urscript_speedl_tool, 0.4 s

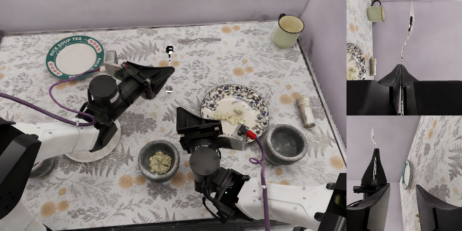R 29 592 317, -5 10 99, 24 97 -9, 40. L -13 547 428, 62 -1 79, 0 -100 -1, 2. Camera 746, 0 88 47, 100 0 0

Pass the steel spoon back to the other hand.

speedl(in_tool([-0.050, 0.004, 0.007, 0.08, 0.05, 0.15]), a=5) # right
rq_move(144) # right
speedl(in_tool([0.000, 0.000, 0.000, 0.00, 0.00, 0.00]), a=5) # left
rq_move(255) # left
